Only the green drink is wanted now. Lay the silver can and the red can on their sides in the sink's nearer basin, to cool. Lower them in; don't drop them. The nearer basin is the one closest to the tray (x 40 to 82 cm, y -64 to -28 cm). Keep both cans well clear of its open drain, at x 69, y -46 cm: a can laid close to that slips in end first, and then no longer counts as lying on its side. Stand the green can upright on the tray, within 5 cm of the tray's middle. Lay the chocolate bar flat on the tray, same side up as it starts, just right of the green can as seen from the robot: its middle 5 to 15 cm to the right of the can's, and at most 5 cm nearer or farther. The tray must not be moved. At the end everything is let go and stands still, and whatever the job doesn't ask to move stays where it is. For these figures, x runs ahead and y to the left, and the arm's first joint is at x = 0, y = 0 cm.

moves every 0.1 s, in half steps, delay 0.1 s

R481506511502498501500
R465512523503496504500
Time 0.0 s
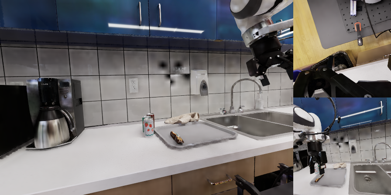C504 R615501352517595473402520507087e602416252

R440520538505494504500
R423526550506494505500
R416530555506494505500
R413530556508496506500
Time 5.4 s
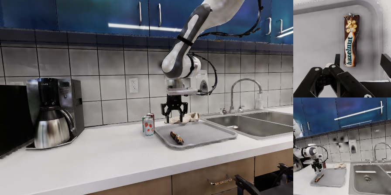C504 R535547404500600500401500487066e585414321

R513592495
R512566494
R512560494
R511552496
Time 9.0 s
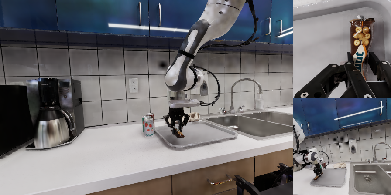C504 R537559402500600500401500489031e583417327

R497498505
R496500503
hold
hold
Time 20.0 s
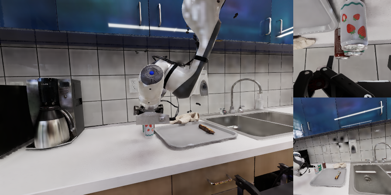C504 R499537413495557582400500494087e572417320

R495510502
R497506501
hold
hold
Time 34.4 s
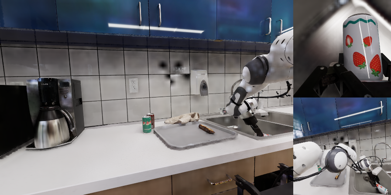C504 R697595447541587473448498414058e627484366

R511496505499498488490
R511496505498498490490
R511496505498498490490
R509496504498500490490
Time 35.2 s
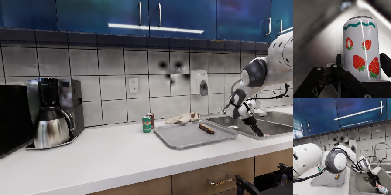C504 R698595449546585473450500413074e626486367

R497504496499502502505
R498508495
R497508496
R498506499
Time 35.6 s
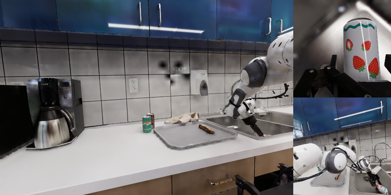C504 R698595448546584472449500414079e626486367

hold
hold
hold
hold
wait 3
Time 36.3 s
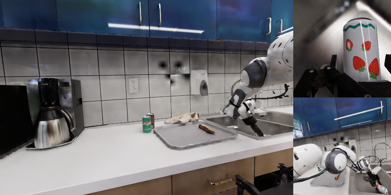C504 R699595448546584472449500414079e626487367

R496502500
R496502500
hold
hold
hold
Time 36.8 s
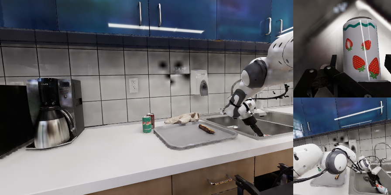C504 R698595449546585473449500414079e626486367

hold
R494478504
R488456507
R478430509502502501500
R468408511504506502500
R437392506506512505500
R409388497509520509500
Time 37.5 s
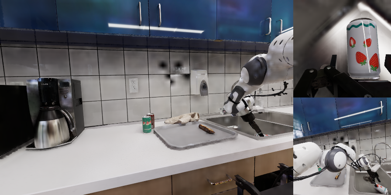C504 R697588452545586474448502415079e626483367

R392402484507520508500
R387416473506520507500
R393432465504518506500
R395444459504516506500
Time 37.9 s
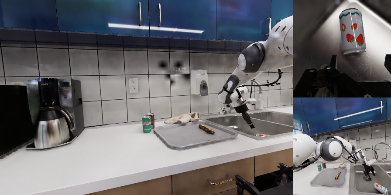C504 R684575455539589476441504419079e621470366

R398450458502514505500
R401452457503514504500
R400452459503512504500
R400452459504512502500
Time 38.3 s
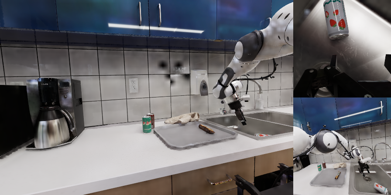C504 R670569455535591476436504423079e617460364

R400452459504512502500
R401454457504512502500
R401454457504510502500
R403456456504510502500
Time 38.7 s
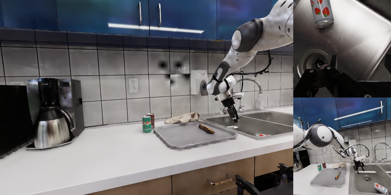C504 R656563454532592477433504426079e612452362

R403456456502510501500
R403458456502510501500
R404460459502510501500
R406460460504512502500
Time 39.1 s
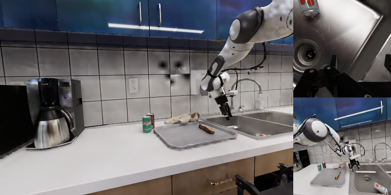C504 R641559452529593477430504428079e607446359

R406462460504512502500
R409462459504512502500
R409462459504512502500
R409462459504512500500
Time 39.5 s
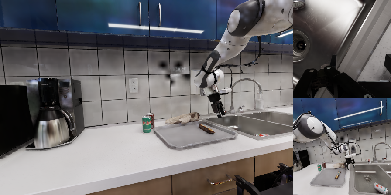C504 R627554451526594478427504432079e603441356

R411462460504512500500
R411462460504512500500
R410464462504512500500
R412464461504512500500
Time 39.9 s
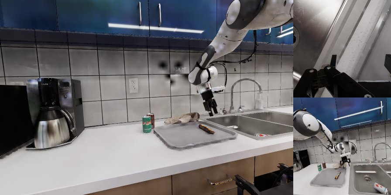C504 R612550449524595479424505435079e599437353

R412466462504512500500
R412466462504512502500
R413468463504512502500
R413468463504512500500
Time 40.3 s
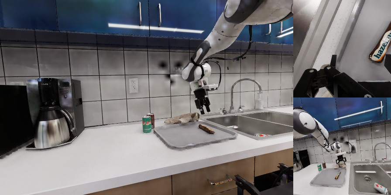C504 R598546448521596481421504438079e595434351

R415470464506512501500
R415470464506512501500
R415472464506512501500
R417472465506514501500
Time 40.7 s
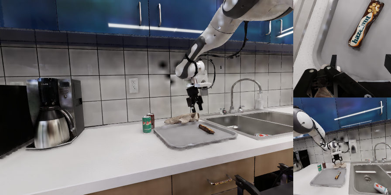C504 R583542447518597482419504442079e591432348

R417474465504514500500
R417474465504514500505
R416476467504514500505
R417476469506514501500
